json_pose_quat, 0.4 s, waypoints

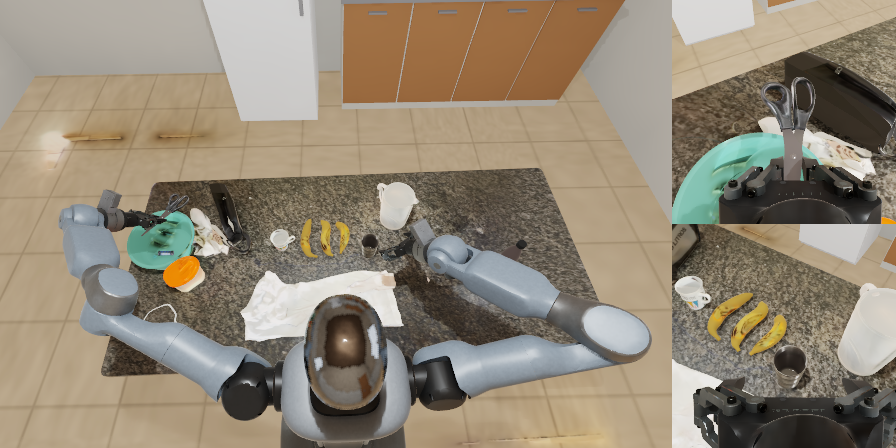R 433 -181 253, 53 32 -79, 54 -84 3, 103. L 588 619 210, 49 -30 -82, -48 -87 3, 20. Camera -91 16 1280, 51 -2 -86, -4 -100 -1
{"right": {"position": [0.433, -0.181, 0.253], "rotation": [0.079, -0.906, -0.271, -0.317], "gripper": 0.103}, "left": {"position": [0.588, 0.619, 0.210], "rotation": [0.089, 0.923, -0.235, 0.290], "gripper": 0.020}}

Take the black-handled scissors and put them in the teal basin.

{"right": {"position": [0.433, -0.181, 0.252], "rotation": [0.076, -0.904, -0.276, -0.318]}, "left": {"position": [0.557, 0.686, 0.092], "rotation": [0.019, 0.977, -0.097, 0.189], "gripper": 0.000}}
